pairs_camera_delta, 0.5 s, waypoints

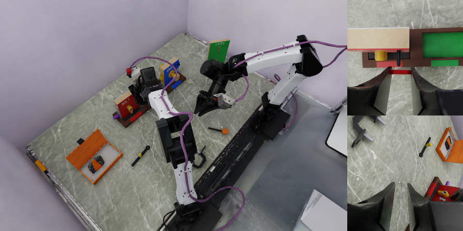R 109 -9 926, -42 90 6, -78 -33 -53, 22. L -159 -76 1017, -54 -7 84, 71 -56 42, 32. Camera 939, 0 -54 -84

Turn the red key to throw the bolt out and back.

R: position x=+0 y=+0 z=+0 rotation rx=-0.2 ry=+0.0 rz=+0.1 | L: position x=-3 y=-2 z=-3 rotation rx=+0.0 ry=-0.5 rz=-0.3 grip=-32
